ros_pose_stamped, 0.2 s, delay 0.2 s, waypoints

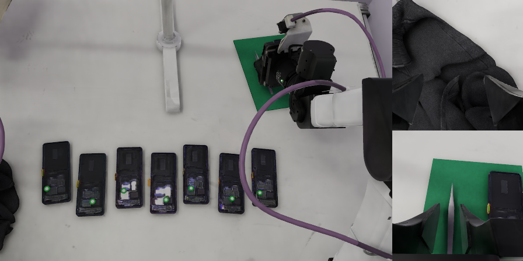R 520 -246 33, 88 27 -38, 28 -96 -2, 28. L 263 364 64, 78 5 -62, -14 -96 -24, 86. Camera -2 4 722, 44 -11 -89, -2 -99 11
right_pose: {position: {x: 0.5202, y: -0.2463, z: 0.0326}, orientation: {x: -0.824, y: -0.114, z: -0.548, w: 0.087}}
right_gripper: {position: 0.0278}
left_pose: {position: {x: 0.2627, y: 0.3643, z: 0.0640}, orientation: {x: -0.894, y: 0.117, z: -0.426, w: 0.081}}
left_gripper: {position: 0.0864}

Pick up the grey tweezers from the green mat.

right_pose: {position: {x: 0.5237, y: -0.2464, z: 0.0245}, orientation: {x: -0.813, y: -0.118, z: -0.565, w: 0.084}}
right_gripper: {position: 0.0279}
